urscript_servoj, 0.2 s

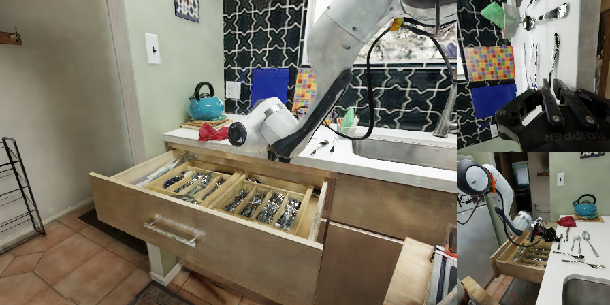R joints -11 22 11 -120 -87 108 50, 586 -219 20, 13 -93 -35, -5 34 -94, 15. Camera 137 522 298, 67 -66 -34, -70 -71 0
servoj([-0.1838, 0.3802, 0.1986, -2.0977, -1.5112, 1.8845, 0.8712])
rq_move(211)

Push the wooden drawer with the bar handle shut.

servoj([-0.1304, 0.3328, 0.2335, -2.1203, -1.4445, 1.8223, 0.8604])
rq_move(255)
